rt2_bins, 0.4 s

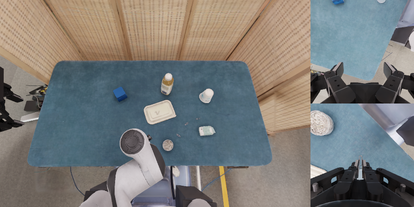R 299 64 113, 3 1 -100, -71 70 -1, 7. L 354 429 429, 0 1 -100, -91 -41 -1, 76. Camera 254 -7 852, 35 2 -94, 8 -100 0

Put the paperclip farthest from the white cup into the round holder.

0 143 80 128 127 127 220 255 128 128 128 128 128 128 27
